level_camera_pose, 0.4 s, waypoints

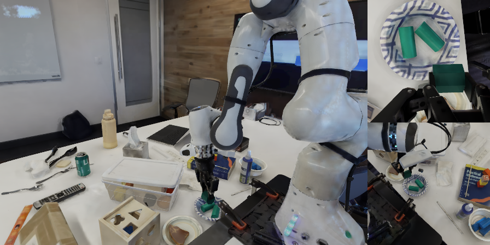R 114 538 658, 15 98 -13, 43 -18 -88, 40. Camera 667, 1 35 94, 100 -4 0
R529635415515598487543482412040

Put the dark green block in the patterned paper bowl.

R530650419515598487536482408000
